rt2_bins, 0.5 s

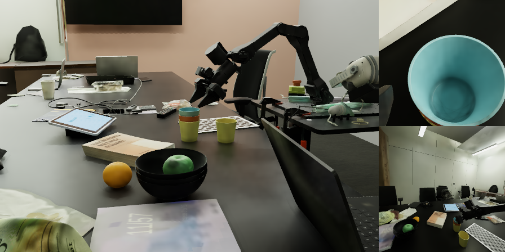R 552 79 144, 72 10 -69, 14 -99 0, 86. Camera 839 1375 400, -19 -95 -25, -98 20 0

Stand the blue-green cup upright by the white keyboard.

0 137 130 120 128 128 128 0
